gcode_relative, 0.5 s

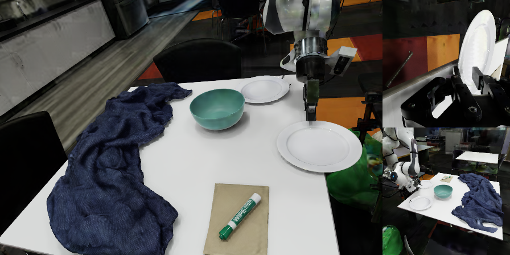R 350 -58 23, 2 77 -64, 1 64 77, 27. Camera 433 530 465, 34 -74 -59, -94 -26 -22

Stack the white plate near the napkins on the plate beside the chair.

G91 G1 X4.1 Y-7.8 Z-2.7 A0.5 B-0.4 C0.4 S0.0
